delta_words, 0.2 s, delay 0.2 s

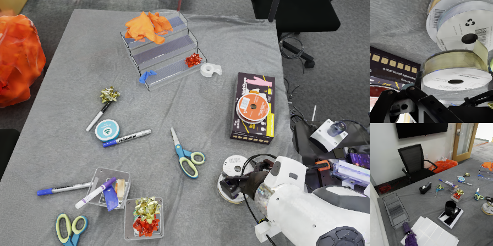R 149 659 199, -24 78 58, -91 4 -42, 81. Camera 742, 0 89 46, 100 0 0

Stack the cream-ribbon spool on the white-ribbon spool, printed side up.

R left 4 up 9 near 19 tipaway 1 cw 1 tipleft 3 close 40
